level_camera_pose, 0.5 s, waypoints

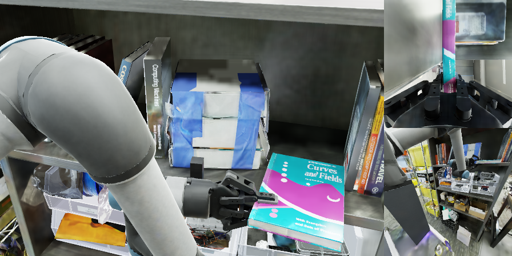R 141 446 534, 99 0 -16, 0 -100 -1, 22. Camera 460, 0 47 89, 100 0 0
R535612384599500484500400499022

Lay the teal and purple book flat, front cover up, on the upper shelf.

R536612385599500484500400499000
